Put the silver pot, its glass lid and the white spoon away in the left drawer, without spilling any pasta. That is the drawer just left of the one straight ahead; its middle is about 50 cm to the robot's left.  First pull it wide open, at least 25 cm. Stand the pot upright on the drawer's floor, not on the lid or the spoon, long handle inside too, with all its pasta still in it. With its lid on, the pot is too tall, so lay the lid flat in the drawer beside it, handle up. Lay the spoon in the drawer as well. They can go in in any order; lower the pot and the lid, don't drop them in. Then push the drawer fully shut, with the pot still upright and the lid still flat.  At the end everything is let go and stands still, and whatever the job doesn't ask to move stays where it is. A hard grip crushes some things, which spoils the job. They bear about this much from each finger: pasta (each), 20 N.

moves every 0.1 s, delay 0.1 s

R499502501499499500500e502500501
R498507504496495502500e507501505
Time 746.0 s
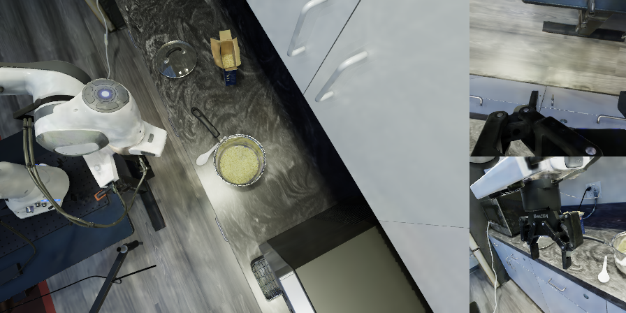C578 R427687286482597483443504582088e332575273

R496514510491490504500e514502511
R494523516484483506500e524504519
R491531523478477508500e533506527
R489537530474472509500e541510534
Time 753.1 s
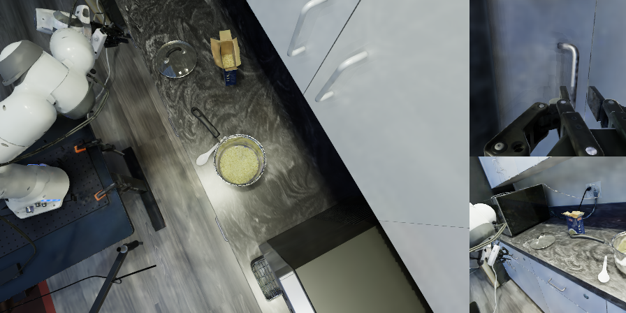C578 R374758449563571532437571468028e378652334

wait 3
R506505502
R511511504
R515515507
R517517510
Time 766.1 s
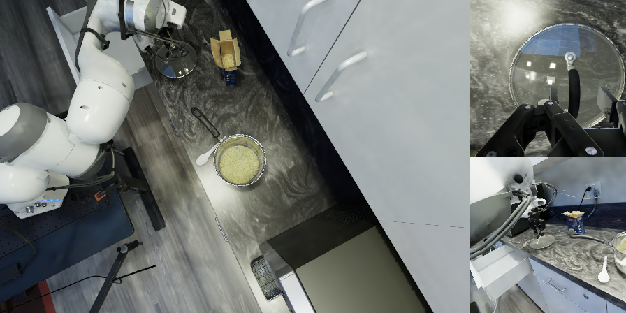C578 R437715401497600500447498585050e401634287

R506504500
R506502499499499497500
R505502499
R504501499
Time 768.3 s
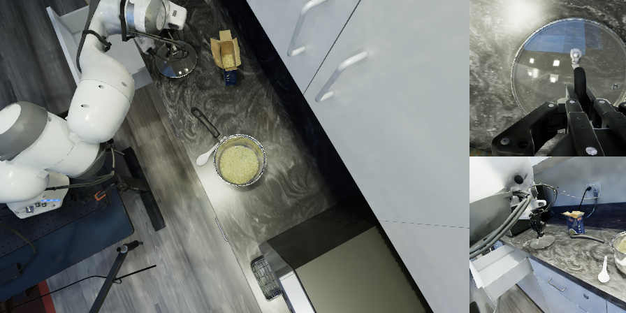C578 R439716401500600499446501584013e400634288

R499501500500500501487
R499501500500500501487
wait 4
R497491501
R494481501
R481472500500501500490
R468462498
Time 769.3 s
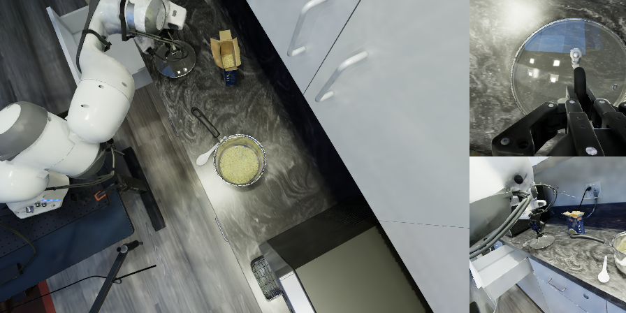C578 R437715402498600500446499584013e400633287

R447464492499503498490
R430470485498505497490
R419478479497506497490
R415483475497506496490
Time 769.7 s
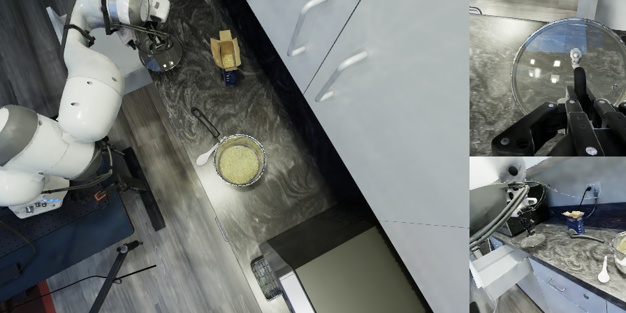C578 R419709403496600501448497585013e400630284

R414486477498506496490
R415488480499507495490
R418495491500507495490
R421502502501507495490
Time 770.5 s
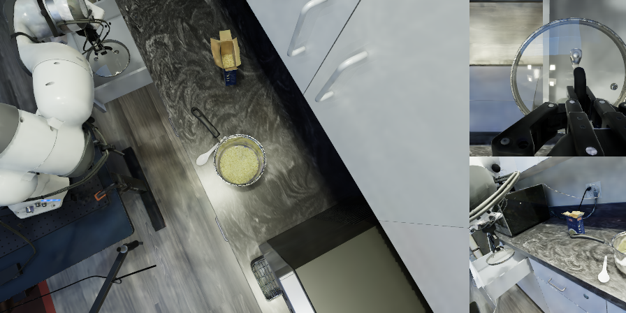C578 R367718403494600497456500590013e397626291

R471540566503505493490
R474540571504505494490
R473539577504505496490
R471539580504505497490
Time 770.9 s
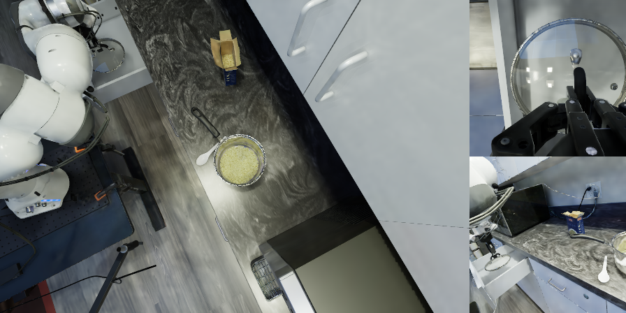C578 R357733419498600496459503591013e391632311

R471538584504505498490
R470537586504505498490
R473532584503505499490
R475529580503505499490
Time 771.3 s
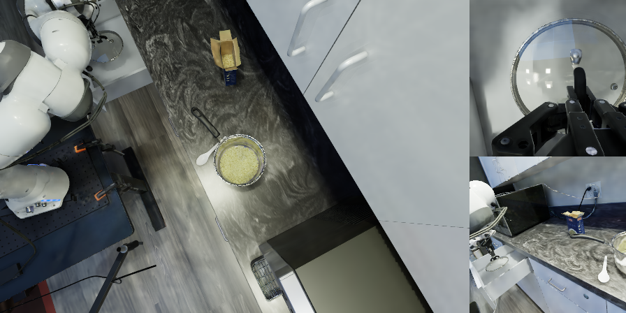C578 R347745440499600498462502592013e380642330

R482526566502505499490
R489525551501503499490
R496523534
R501521523
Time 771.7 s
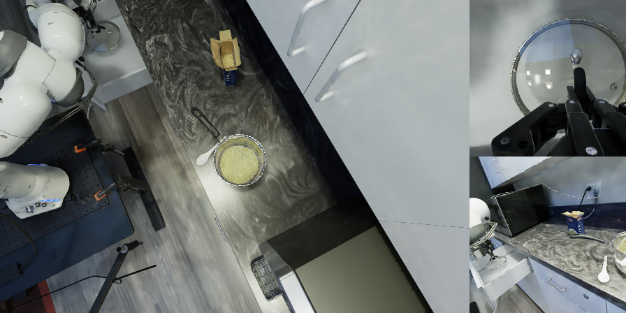C578 R341752456498600500465499594013e368652342

R503520514
R503519510e482511510
R502519507e485507509
R500517506
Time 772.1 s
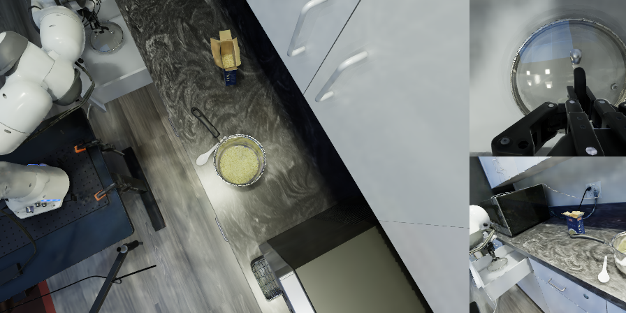C578 R342759458499600499466501594013e364657345

R498510506
R497504506
R497503504
R497503503
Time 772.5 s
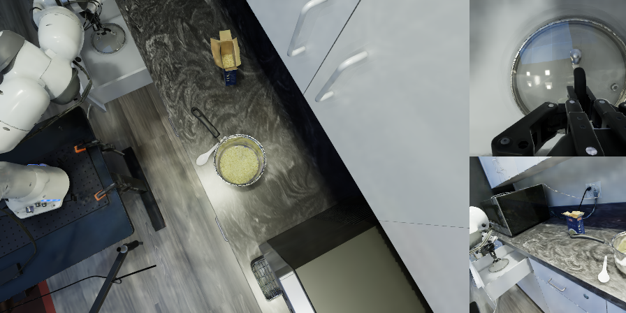C578 R342760459500600499466501594013e362658346

R496503503
R496503503
R496503503
R497503502
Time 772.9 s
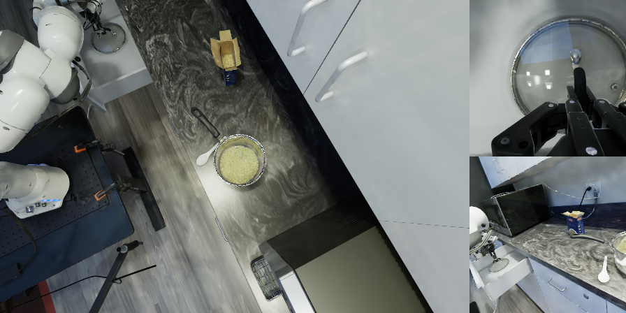C578 R342760459500600499466501594013e361658347

R498503501
R499503500
R499503499
R500503499
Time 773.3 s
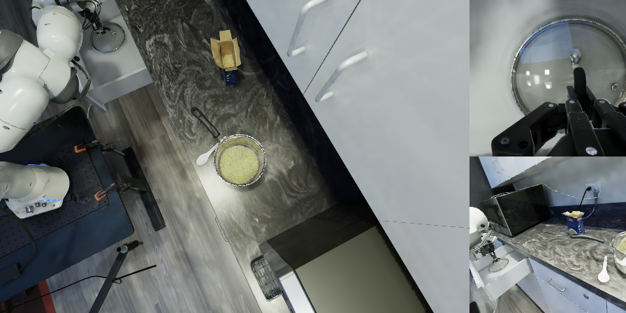C578 R341760460500600500466500594013e360658347

R500503499
R500503499
R500503499
R500503499
R500503499
R500502499500501500527
R500502499500501500527
R500501499500500500526
R500498499500500500518
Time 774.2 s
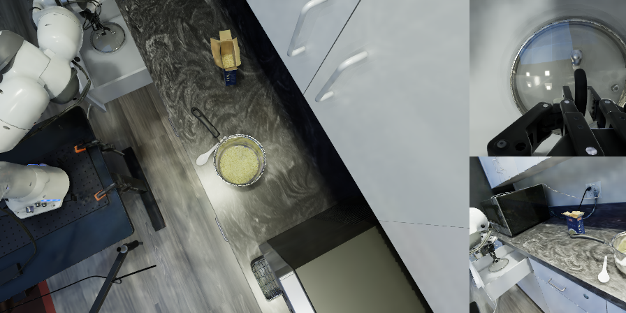C578 R341762459499600499466500594031e360659347

R501485500500500499509
R502474501e503478498
R507457492498497500512e510467494
R513443482494493500512
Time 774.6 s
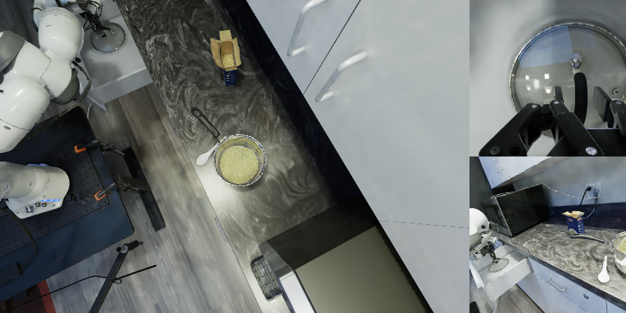C578 R340760460497600499466499594043e361657347

R527438459487484501509
R536439436479477502500
R542442422475472503500
R543445416474469504500
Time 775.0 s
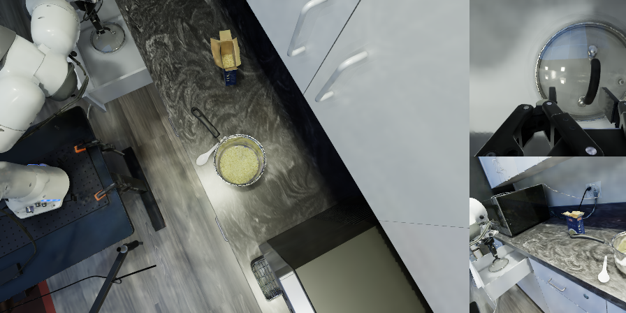C578 R349746449494599484449511586052e364649344

R542446414473468505500
R541447414473468505500
R541446416473468505500
R541445417473468505500
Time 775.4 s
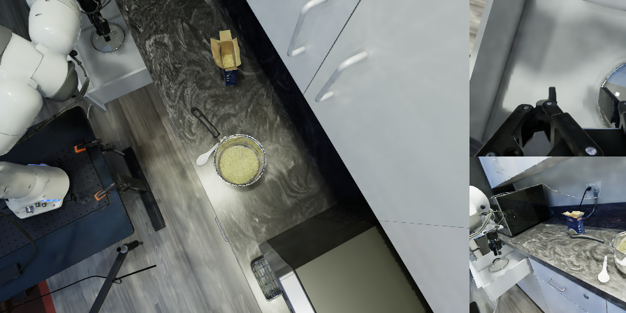C578 R361734427496590457424525560052e369643340

R538449425475471504500
R535452432478474503500
R528460445483480501500
R524466455486484499500
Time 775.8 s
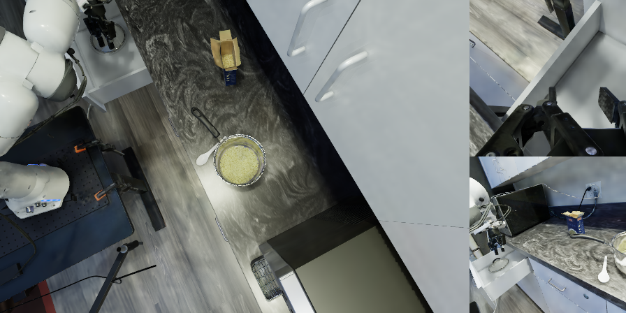C578 R370724410502579439410528533052e371639338

R518473467491489497500
R514478477494493496500
R512481482496495495500
R511482484496496494500
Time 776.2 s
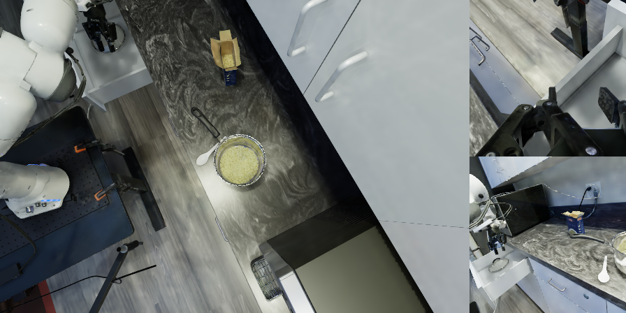C578 R372721405504576436407527525052e372637337

R511483485497497494500
R511483486497497494500
R511485488498498495500
R508489492498498496500
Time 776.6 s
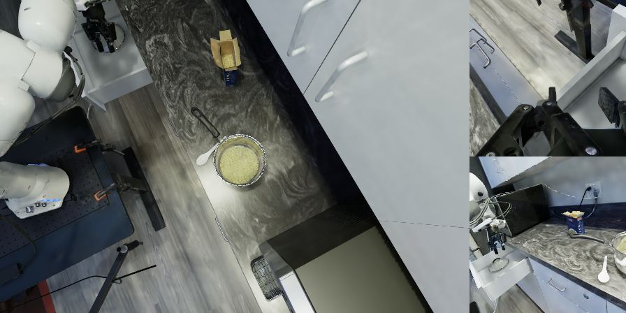C578 R374718403507575434407529523052e372635336

R505495496499499497500
R502501499
R500503501
R499504502
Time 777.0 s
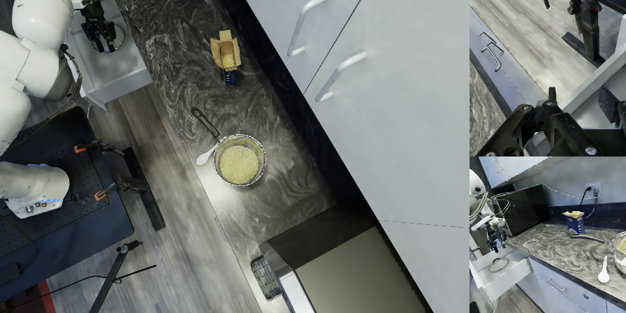C578 R375716401510574433408532521052e373633335

R499503503
R498502503
R498502503
R498502503
R498502503
R498502503
R498502503
R498502503
R498502503
R498502503
R498502503
R498501502
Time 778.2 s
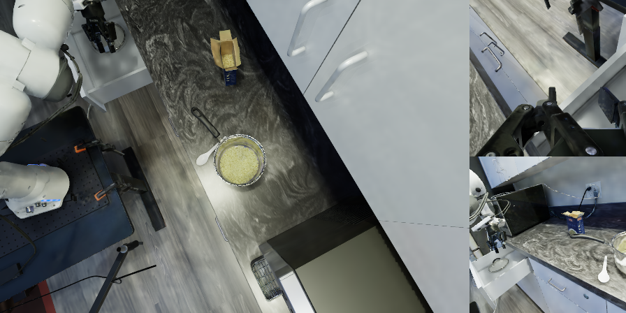C578 R375717401510574433408532522052e373633335

R499500502
hold
hold
hold
